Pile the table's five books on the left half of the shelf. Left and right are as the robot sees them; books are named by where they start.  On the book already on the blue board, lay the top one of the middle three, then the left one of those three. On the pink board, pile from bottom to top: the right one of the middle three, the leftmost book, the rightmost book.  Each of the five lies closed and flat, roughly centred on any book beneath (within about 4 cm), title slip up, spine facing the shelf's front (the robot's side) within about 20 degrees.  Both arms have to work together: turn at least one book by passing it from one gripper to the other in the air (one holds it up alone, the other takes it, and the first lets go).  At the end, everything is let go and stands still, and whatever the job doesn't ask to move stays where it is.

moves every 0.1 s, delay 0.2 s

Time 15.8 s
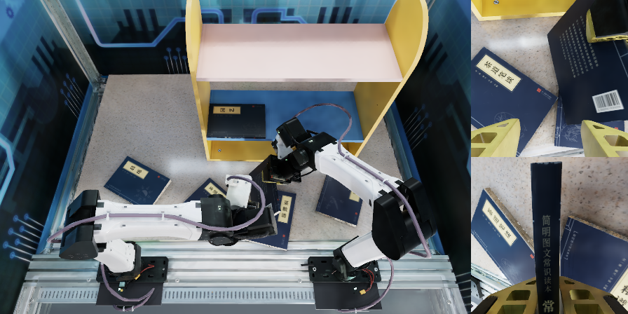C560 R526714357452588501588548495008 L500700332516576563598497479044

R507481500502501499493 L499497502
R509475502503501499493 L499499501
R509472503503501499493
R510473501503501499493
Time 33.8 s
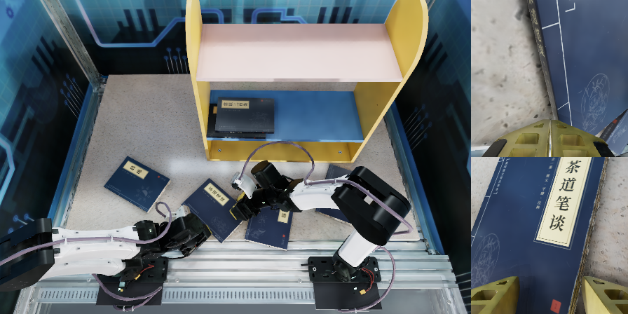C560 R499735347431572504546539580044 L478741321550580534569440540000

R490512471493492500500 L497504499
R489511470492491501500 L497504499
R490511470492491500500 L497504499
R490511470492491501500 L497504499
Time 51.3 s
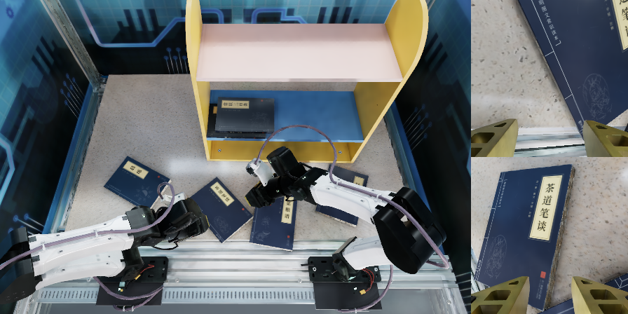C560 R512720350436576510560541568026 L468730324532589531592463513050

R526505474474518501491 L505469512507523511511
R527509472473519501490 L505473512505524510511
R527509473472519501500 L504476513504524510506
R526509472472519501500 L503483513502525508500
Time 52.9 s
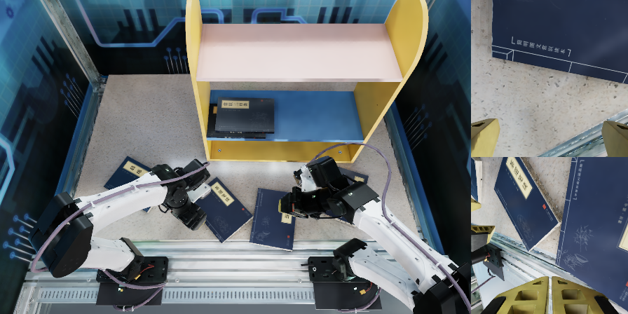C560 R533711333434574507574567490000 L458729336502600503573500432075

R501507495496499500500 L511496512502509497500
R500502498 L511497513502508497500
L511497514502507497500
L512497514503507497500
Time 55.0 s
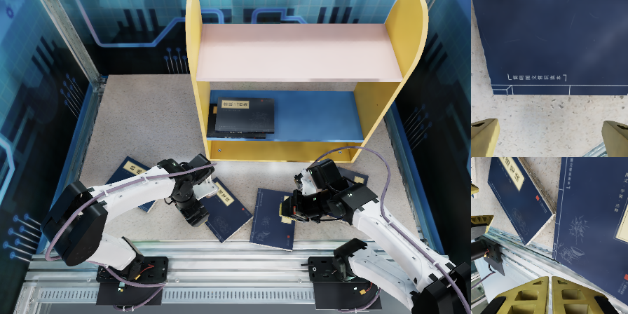C560 R534714330433574503573567487000 L462731342503600503559501419075

L497522496
L498518497
L497516496
L498516497
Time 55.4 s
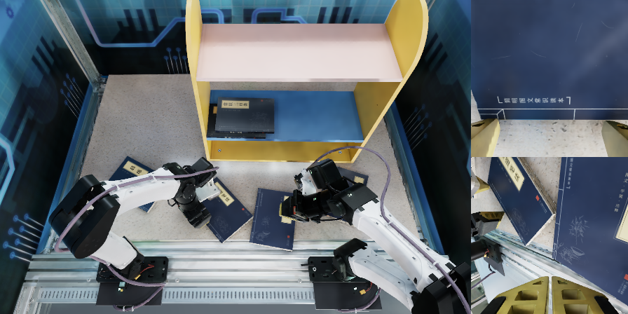C560 R534714330433574503573567487000 L463737343503600503559501419075

L500515498
L505513508498508502500
L509510517499516502500
L515507525500523501500
L521506533502527498500
L525504534503530497500
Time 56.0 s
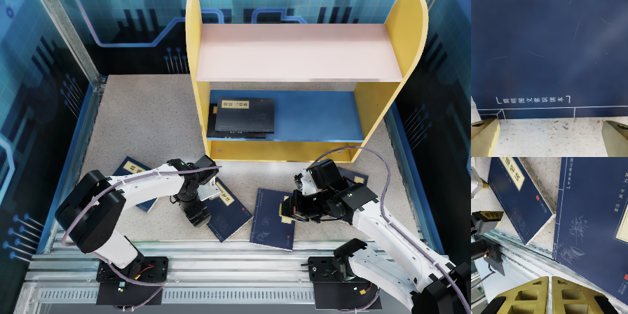C560 R534714330433574503573567487000 L463737344499600499554500416075

L528505537502534498500
L525504527502532498500
L522505520500530500500
L514505511499522501500
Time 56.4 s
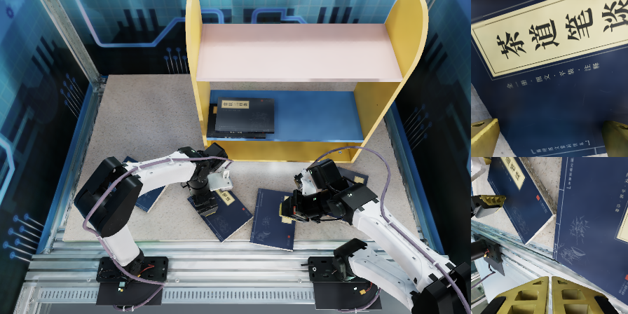C560 R534714330433574503573567487000 L472736356503600502530501405075

L514505507499520502500
L512507503499519502500
L513509503498518503500
L509509500498513503500
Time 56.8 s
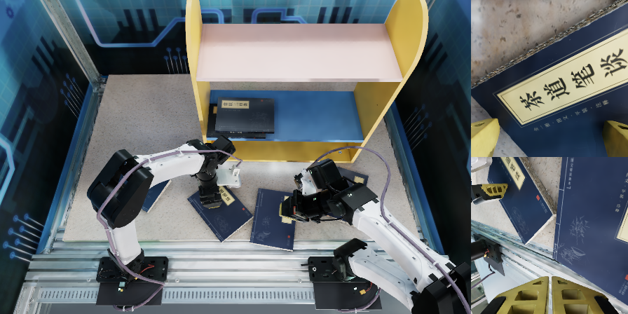C560 R534714330433574503573567487000 L479736362505600503509503400075

L508510498498512503500
L507512496498511503500
L509511497498511503500
L509511497498510503500
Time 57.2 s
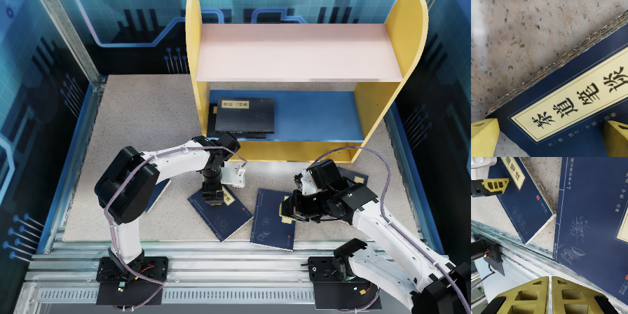C560 R534714330433574503573567487000 L482736365504600503496503400075

L510510498499510502500
L511510498499510502500
L509510497499508502500
L507510497499506502500
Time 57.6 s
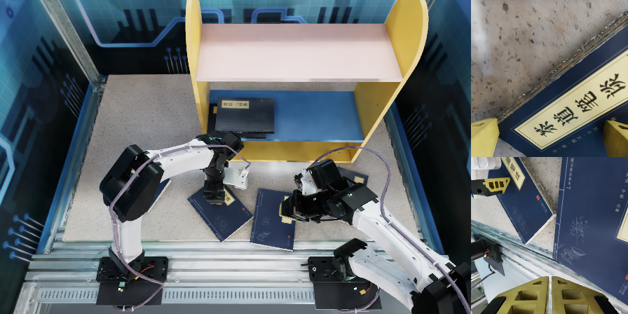C560 R534714330433574503573567487000 L485736365504600502488502401075

L504510496499504502500
L503510495499503502500
L503509495
L500500500500500500500
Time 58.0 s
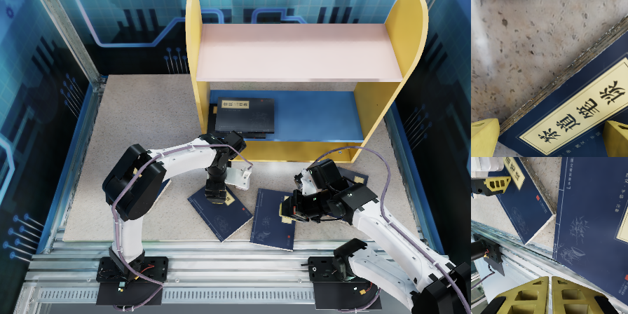C560 R534714330433574503573567487000 L486736366504600502483502401075

hold
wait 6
R503502498500498499500 L503489496501496498500
R507504496500496498500 L506478493503493497500
R510506494500494497500 L510475488505487494500
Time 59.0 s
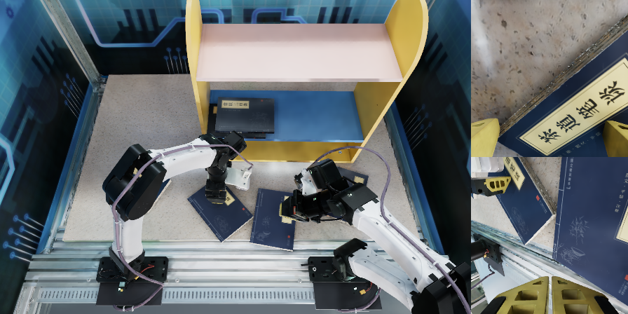C560 R534714330433574503573567487000 L486736366503600502482502402075

R511506492500493497500 L514473483508483491500
R510506490500491498500 L514478480509479490494
R510505489499491499500 L511487478509476491494
R509505488499490499500 L511492480509474491493
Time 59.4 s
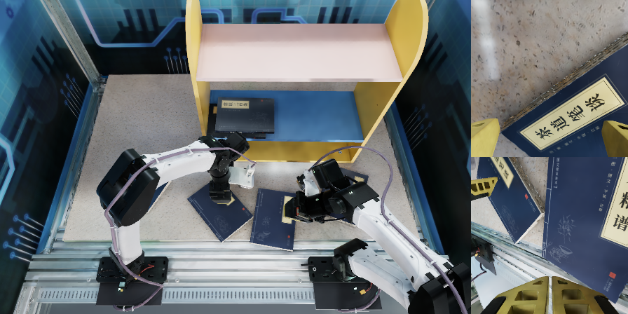C560 R537716330436577502576564489000 L490731363510599508492508401074

R508504487499489500500 L512492483510473490500
R507503485499489501500 L512490485511472489495
R507503486498489502500 L513488487512471489500
R507503485498489503500 L512488488512471488495
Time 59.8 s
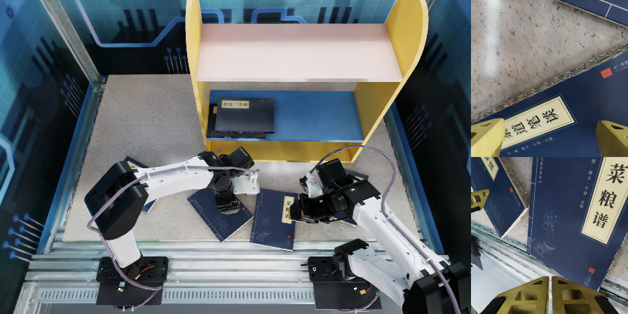C560 R541718329439579499579561494000 L494729354515598515513513402065

R508504484497489504500 L512488489512471488500
R508504483497489506500 L510488490510471486500
R507503483497489507500 L510488491508472484500
R506502483498489507500 L509488491506473481495
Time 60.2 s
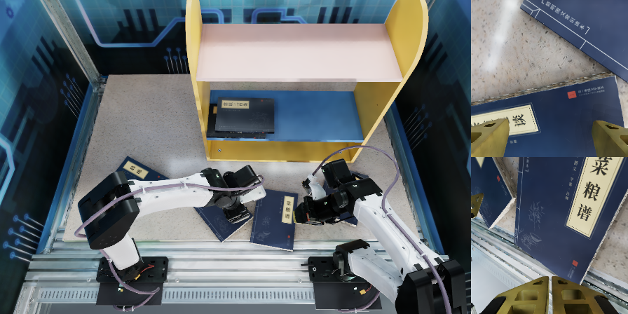C560 R545720328441580494580559499000 L499728347520594527536518409060

R505502483498489508500 L510487491504474479495
R504502483498489508500 L511487491503475478495
R503502484498490508500 L513486491503476477500
R500502485498492507500 L513486491502476477500
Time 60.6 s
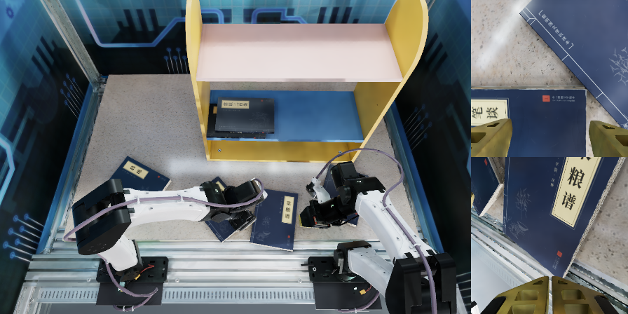C560 R549723325440579489579561504000 L502727341527590533558513419055

R498503487498494507500 L513486491502476476500
R495504489498495506500 L513485492502476476494
R494504492498497506500 L513485492502476475494
R494505495498498505500 L513484492502476475495
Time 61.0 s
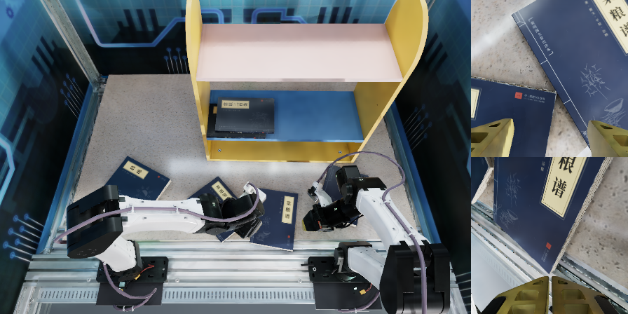C560 R551726323439578484578562509000 L506726335536585538573499431052

R494505498500499505500 L513484493502476475500
R494506501501499505500 L512487495502477476500
R494506502502500505500 L510491497502479478500
R494503503502500505500 L505493502503483483500
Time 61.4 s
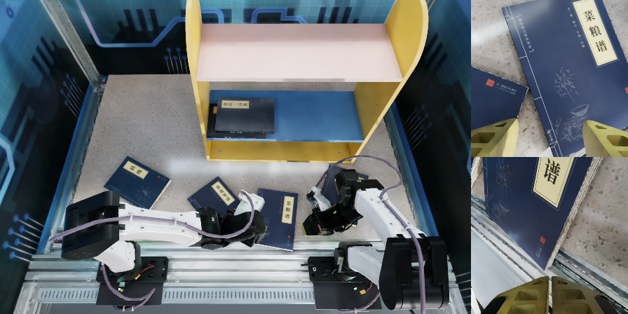C560 R552729321439577481577563508000 L510726329544579543582484445046

R494500503502500505500 L502497505503487488500
R494497503502500505500 L499502507503491492500
R494497502501500505500 L497506506504493495500
R494496501501500505500 L496510504504494497500
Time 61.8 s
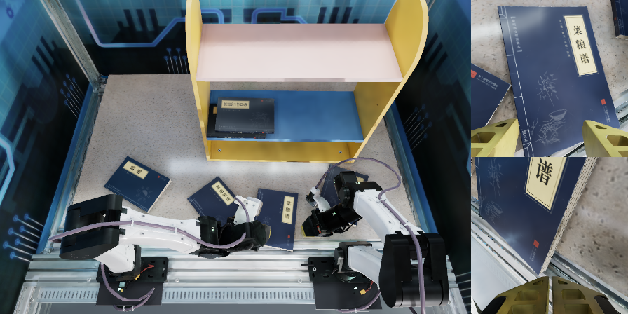C560 R551731321439577481577563508000 L514725326550572548585471456046

R494496501500500505500 L497510504504495497500
R494497501500500505500 L497509504503495497500
R496498501500500503500 L496507504503495497500
R497498500 L496504504504496498500
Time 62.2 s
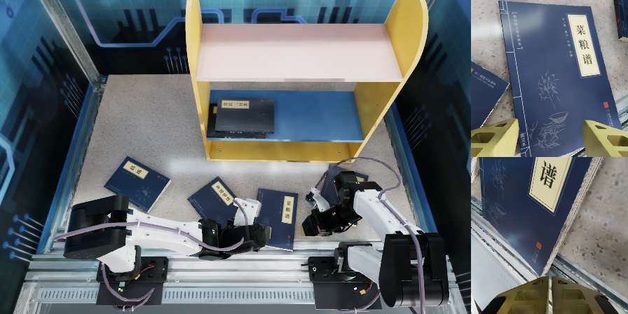C560 R551730321438576482576565509000 L514728326550571549585469458046

L496502504504496498500
L495501504504497499500
L494501505504497499500
L494502504504497500500
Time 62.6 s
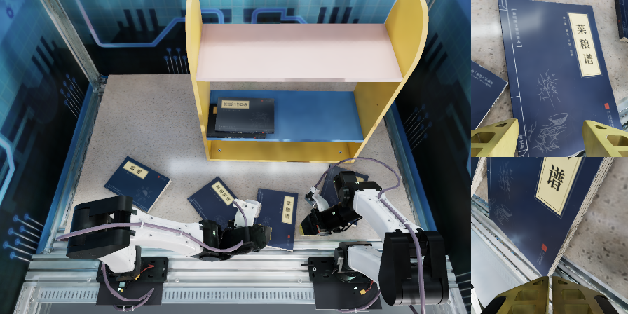C560 R550730321436574482574566509000 L515729326551570550585467459046

L495501504503497500500
L498499503502498499500
L499499502
hold
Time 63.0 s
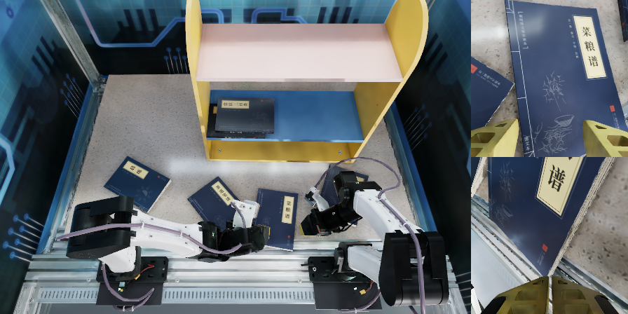C560 R550730321436574482574566509000 L513729327550569553586468460046

hold
hold
hold
R501508503 L499507499
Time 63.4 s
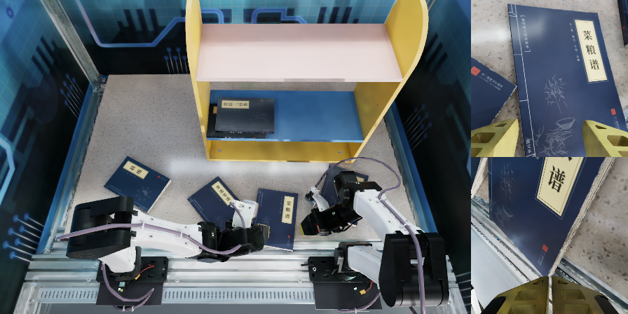C560 R550730322436574482574566509000 L513729327550568554586468461046

R501515506500499500500 L498514499500499500500
R500519506 L498520498
R500520506 L499521499
R499517506503498500500 L501516500
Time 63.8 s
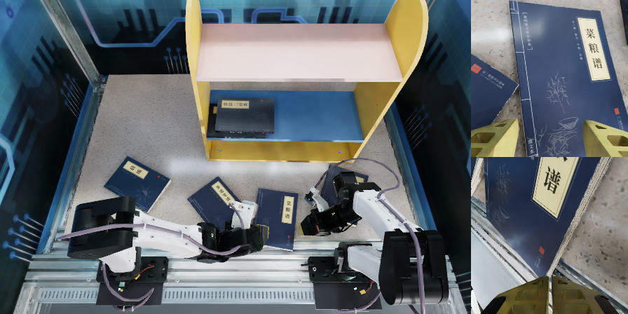C560 R550732322436574482574566508000 L512732327549568554587469461046

R499514507504499500500 L503511501
R499512506503499500500 L503509500
R499512504 L502509500500500500500
R499510503 L503508498499501501500
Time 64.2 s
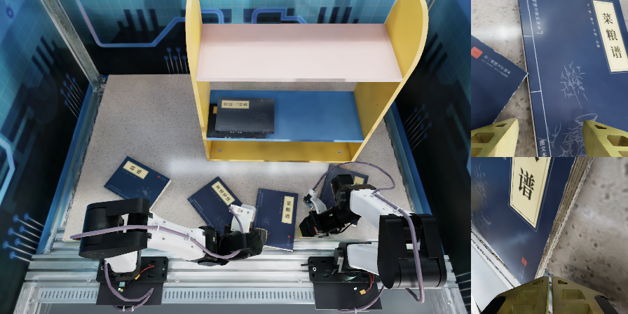C560 R550737322436574481574566507000 L512737327549569554587469461046

R498509503 L504510496
R498506503 L511508494497502500500
R499506502 L518506491496503499500
R501506501 L522503489495504497500
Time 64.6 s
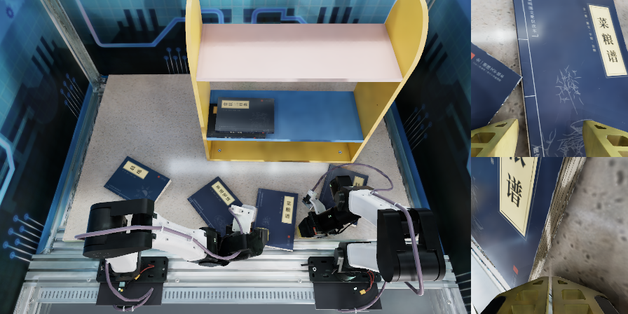C560 R549739323435574482574567508000 L514737327550566556586467462046

R501506500 L522501487495505496500
R501506500 L523498487494505495500
R501506500 L526497486493506494500
R501506500 L529495485493507493500
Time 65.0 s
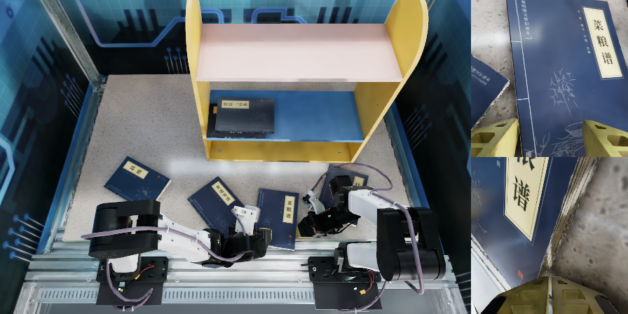C560 R549739323434573482573568508000 L516737328550565557586467462046

R502506500 L531493484492507492500
R502506500 L533492483491508490500
R501506500 L535490482491508489500
R501506500 L538488481491509488500
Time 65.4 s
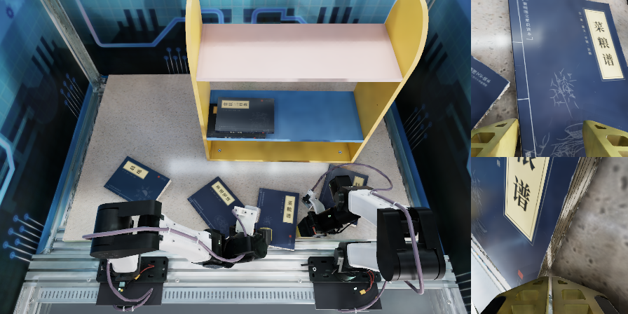C560 R549739323434573482573568508000 L516737328549564558587468462046

R502506500 L538488480491509488500
R502506500 L538488481491509488500
R501506500 L538488480490509488500
R501506500 L538488480490509488500
R502506500 L538488480490509488500
R502506500 L538488480490509488500
R502506500 L538488480490509488500
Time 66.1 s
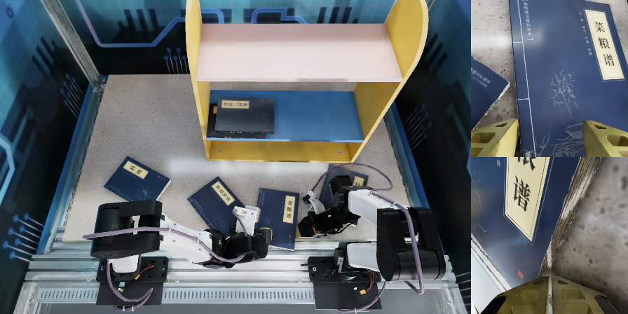C560 R549739323434573482573568508000 L516737328549564559587468462046

R501506500 L538488480490509488500
R501506500 L538488480490509487500
R502506500 L536477483491509487500
R502506500 L534467486492510486500
R501506500 L535463484492510488500
R501506500 L535459483492510489500
R502506500 L535456484494509492500
R502506500 L535453486495507493500
R501506500 L535452486497507495500
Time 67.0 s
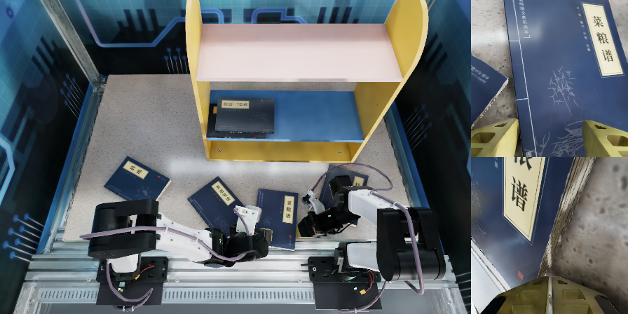C560 R549739323434573482573568508000 L516737327548568556587470462046

R501506500 L535452485497507496500
R502506500 L535452484498506497500
R502506500 L536452484499506497500
R501506500 L537455485499505498500
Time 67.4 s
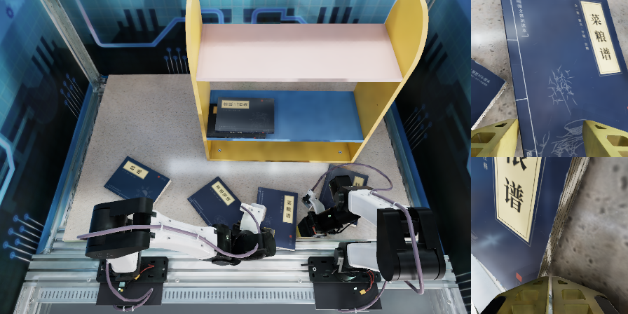C560 R549739323434573482573568508000 L516732326540573555590480461046

R501506500 L538460486499505499500
R502506500 L538468486499504501500
R502506500 L536477486499504503500
R501506500 L536483485499503504500
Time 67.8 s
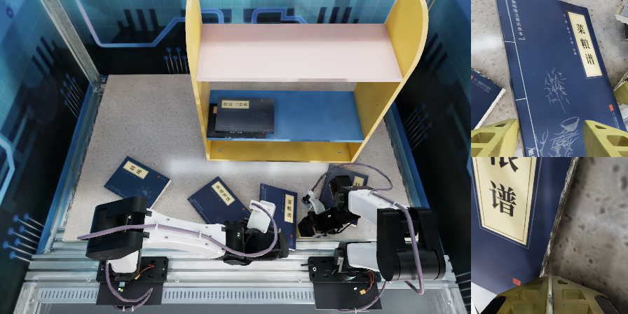C560 R549739323434573482573568508000 L518723325533575557591490460046

R501506500 L536485485498503504500
R502506500 L537487485498503504500
R502506500 L537490484497502504500
R502506500 L535494484497502504500
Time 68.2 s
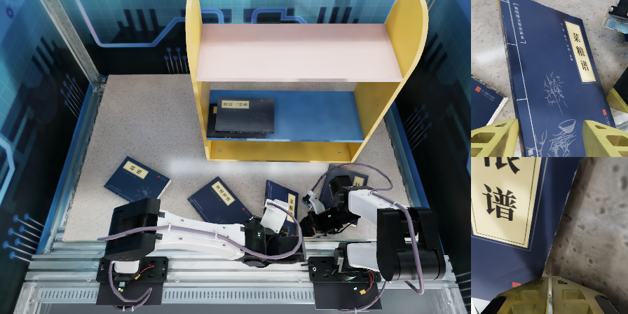C560 R549739323434573482573568508000 L522717325523575562591506460046

R501506500 L530501485496501504500
R501506500 L522508485495501506500
R502506500 L512515487494501506500
R502506500 L506517488494501508500
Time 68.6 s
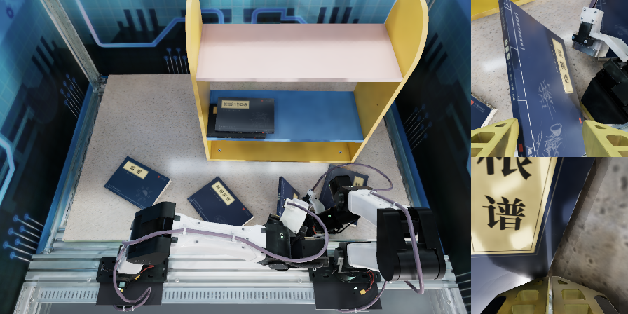C560 R549739323434573482573568508000 L532709325521572566591510460046

R502506500 L503519489494500509500
R502506500 L505517489494500510500
R502506500 L505517488495500510500
R502506500 L502518489495500510500
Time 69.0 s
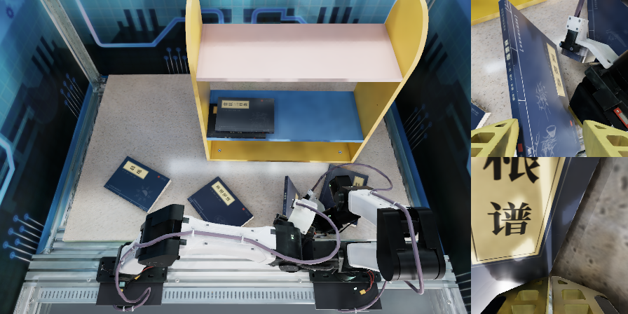C560 R549739323434573482573568508000 L536708324520572567591512460046

R502506500 L497520490494501510500
R502506500 L494521490494501509500
R502506500 L492521491493501509500
R502506500501498498500 L492521491493501509500
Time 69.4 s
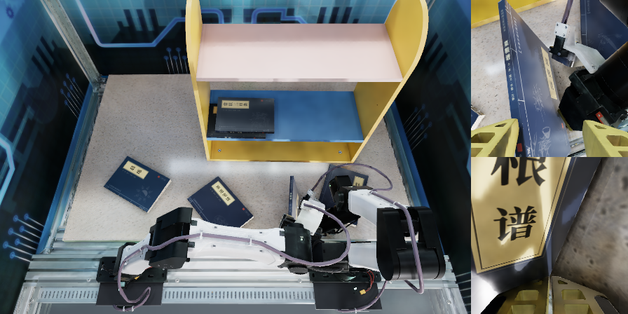C560 R549739323434573482573568507000 L539707324519571568591513460046

R502506500501498498500 L492521491493501509500
R502506500501498498500 L492521491493501509500
R502506500501498498500 L492520491494500509500
R502506500501498498500 L493520491494500508500
R502506500501498498500 L493520491494500508500
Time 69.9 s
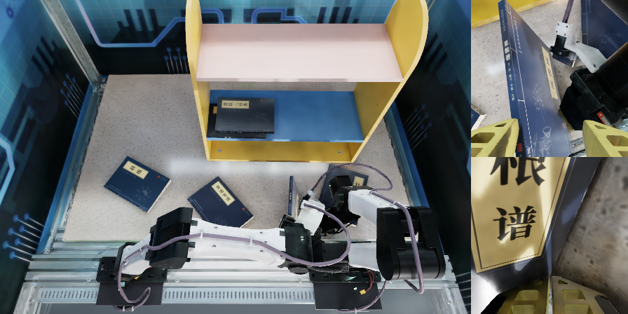C560 R549739323434573482573568507000 L539707324519571568591514460046

R502506500501498498500 L494519491494501507500
R504502504500505497500 L494519491494501507500
R505498509498512496500 L494519491494501507500
R507494513497518495500 L494519491494501507500
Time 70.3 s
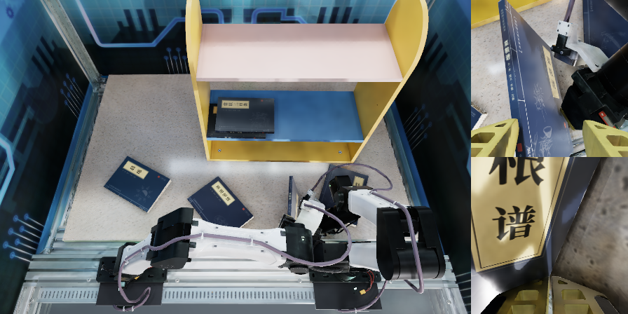C560 R549739323434573482573568507000 L539707324518571568591515461046

R507490515497522494500 L494519491494501507500
R508489516496524494500 L494519491494501507500
R509489514494526494500 L494519491494501507500
R513483518490517493500 L494519491494501507500
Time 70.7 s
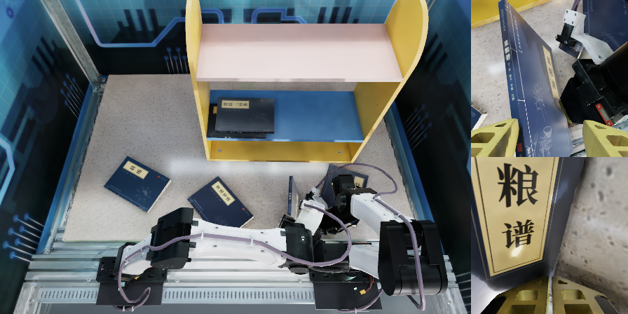C560 R549737326434574492575566496000 L539707324518571568591515461046

R516477522488509492500 L494519491494501507500
R516474524489503492500 L494519491494501507500
R513470519489499491514 L494519491494501507500
R510467510489497490510 L494519491494501507500
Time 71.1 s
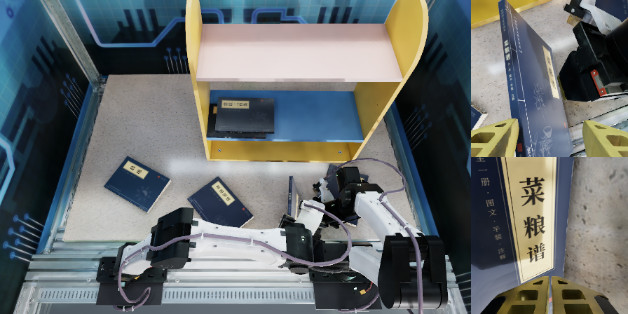C560 R552731333436577498576562482000 L539707324518571568591515461046

R508467506491496490507 L494519491494501507500
R506465501491497490518 L494519491494501507500
R503463494489498489519 L494519491494501507500
R503470492490499491511 L494519491494501507500
